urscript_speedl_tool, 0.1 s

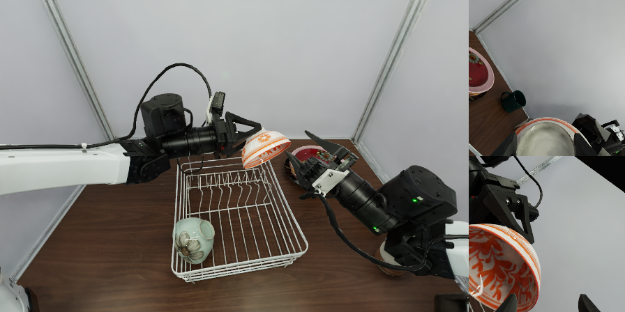R 131 252 336, -63 -29 72, 57 -80 18, 51. L 40 260 399, 96 1 28, 16 -85 -51, 48. Camera 582, 0 63 77, 100 0 0

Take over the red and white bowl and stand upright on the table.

speedl(in_tool([-0.005, -0.003, 0.040, 0.03, 0.01, -0.01]), a=5) # right
rq_move(112) # right
speedl(in_tool([0.000, 0.000, 0.000, 0.00, 0.00, 0.00]), a=5) # left
rq_move(246) # left
